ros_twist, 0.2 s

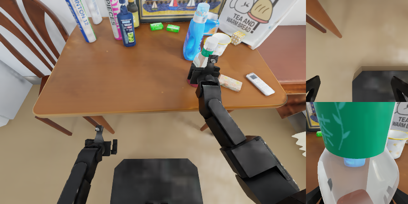R 635 -194 90, 99 -8 -15, -8 -100 1, 70. L 353 267 -170, 48 1 -88, -2 -100 -2, 99. Base. Camera 221 26 487, 49 -1 -87, -1 -100 0

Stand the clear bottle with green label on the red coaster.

right_twist: {linear: {x: 0.006, y: 0.003, z: -0.018}, angular: {x: 0.00, y: 0.00, z: 0.00}}
right_gripper: {position: 0.060}
left_twist: {linear: {x: 0.000, y: 0.000, z: 0.000}, angular: {x: 0.00, y: 0.00, z: 0.00}}
left_gripper: {position: 0.099}
cmd_vel: {linear: {x: 0.000, y: 0.000}, angular: {z: 0.00}}
